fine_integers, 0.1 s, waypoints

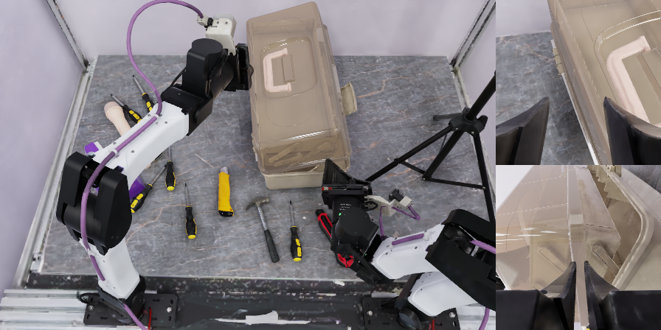R 287 -140 163, 99 -14 -1, -4 -25 -97, 10. L 495 72 252, 89 -33 -32, -28 -94 18, 52. Camera -169 17 962, 50 3 -87, 2 -100 -3
28690,-13962,16300,-13471,11989,-14922,1000,49496,7191,25235,23194,-1828,16057,5237

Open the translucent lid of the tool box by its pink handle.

28700,-13735,16298,-13654,11842,-14757,0,51450,9236,24235,22637,-5488,14832,5108
